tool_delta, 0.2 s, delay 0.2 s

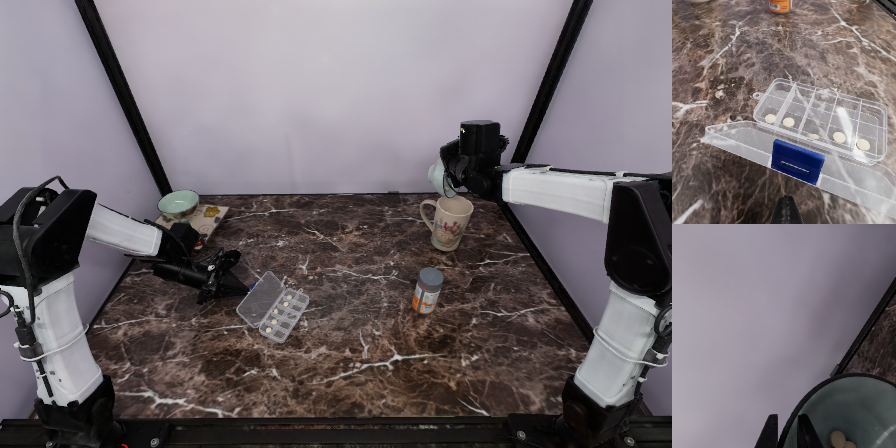R 286 393 721, 9 29 95, 41 86 -30, 14. L -220 608 473, 89 46 -4, -3 -2 -100, 0. Camera 655, -1 65 76, 100 1 0

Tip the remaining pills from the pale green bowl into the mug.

R505506494509502514486 L500500500500500500500
